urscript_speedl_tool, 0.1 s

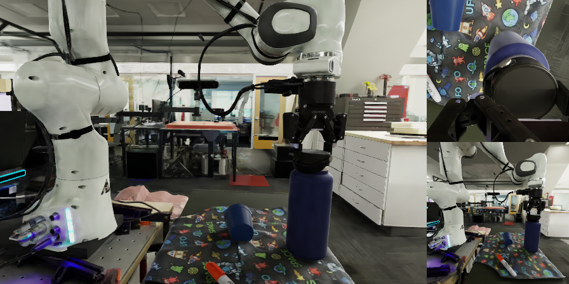R 222 94 532, 0 100 1, 98 0 22, 71. Camera 318, 0 12 99, 100 -2 0

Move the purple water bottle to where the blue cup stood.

speedl(in_tool([0.000, 0.000, 0.000, 0.00, 0.00, 0.00]), a=5)
rq_move(152)
